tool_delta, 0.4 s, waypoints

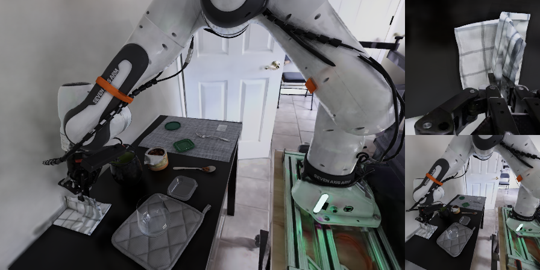R -396 483 438, -19 96 -21, -33 -26 -91, 9. Camera 555, -3 54 84, 100 5 0

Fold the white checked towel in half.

R499485511498498499491
